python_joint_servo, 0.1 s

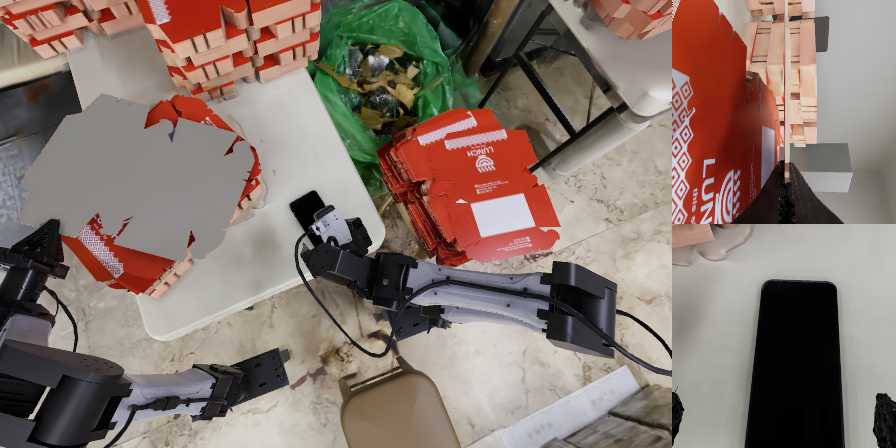R joints 56 62 27 -15 28 32, 220 -51 245, 70 19 -68, 24 -97 -3, 93. L joints 49 107 60 20 76 -58, 392 427 340, 87 -48 -11, 6 -13 99, 1. Camera 42 -11 984, 25 -9 -96, -34 -94 0
right.servo_j([0.973, 1.088, 0.470, -0.267, 0.485, 0.556])
right.gripper.move(0.093)
left.servo_j([0.852, 1.862, 1.042, 0.343, 1.322, -1.018])
left.gripper.move(0.001)

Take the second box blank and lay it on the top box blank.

right.servo_j([0.977, 1.096, 0.465, -0.261, 0.533, 0.566])
right.gripper.move(0.094)
left.servo_j([0.851, 1.894, 1.017, 0.421, 1.353, -1.037])
left.gripper.move(0.000)
